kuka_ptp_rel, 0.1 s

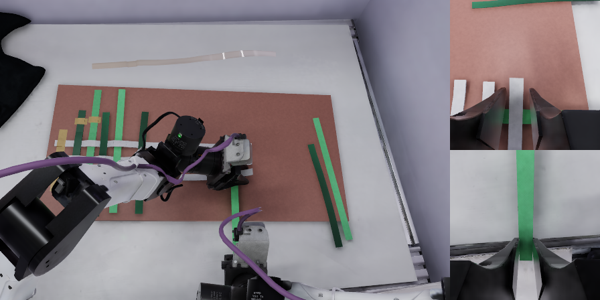R joints 81 76 40 -51 25 83, 66 -117 42, 43 -2 -90, -3 -100 1, 15. L joints -45 127 70 30 44 16, 304 -144 43, -2 -94 -33, -100 1 4, 31. Camera 18 -1 847, 39 -12 -91, -4 -99 11

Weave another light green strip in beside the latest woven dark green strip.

R: PTP_REL {A1 -0.02, A2 -0.04, A3 -0.05, A4 0.06, A5 -0.04, A6 -0.04}
R: GRIP(7.8)
L: PTP_REL {A1 0.04, A2 -0.03, A3 0.10, A4 -0.11, A5 0.07, A6 0.01}
L: GRIP(31.8)
